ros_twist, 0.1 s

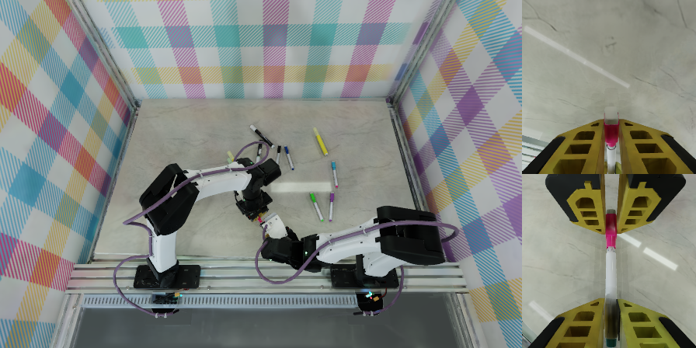R 124 -20 42, 59 39 -71, 56 -83 2, 8. L 192 25 42, -16 -10 -98, 56 -83 -1, 10. Camera -169 1 952, 50 1 -87, 0 -100 -1

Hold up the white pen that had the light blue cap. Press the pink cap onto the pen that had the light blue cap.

right_twist: {linear: {x: 0.007, y: 0.005, z: 0.007}, angular: {x: 0.04, y: -0.08, z: -0.03}}
right_gripper: {position: 0.000}
left_twist: {linear: {x: -0.025, y: -0.014, z: -0.001}, angular: {x: -0.07, y: 0.09, z: 0.01}}
left_gripper: {position: 0.000}
